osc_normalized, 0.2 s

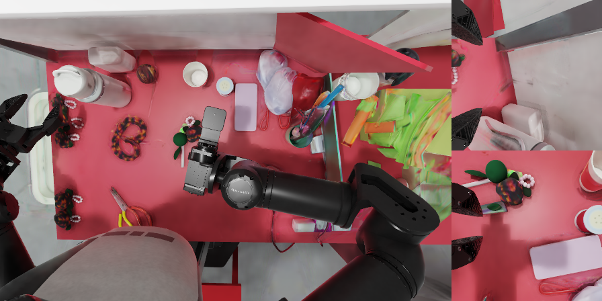R 214 -129 85, 3 0 -100, -24 -97 -1, 29. L 375 334 125, 78 -22 -58, -27 -96 0, 92. Camera 296 -203 848, -10 4 -99, -1 -100 -4

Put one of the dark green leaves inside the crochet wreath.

[0.025, 0.073, -0.027, 0.002, 0.018, -0.017, 0.37, 0.000, 0.000, 0.000, 0.000, 0.000, 0.000, -1.00]
